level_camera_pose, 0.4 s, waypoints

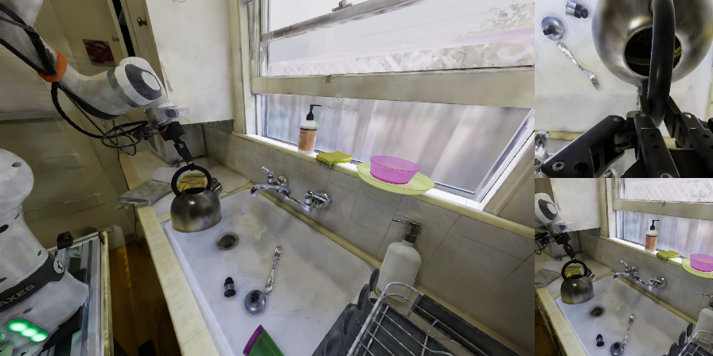R -280 261 586, 33 94 -3, -51 21 84, 18. Camera 500, 1 46 89, 100 -1 0
R430565396533594497449521584018

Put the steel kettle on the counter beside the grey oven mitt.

R398554403531594517427511568000
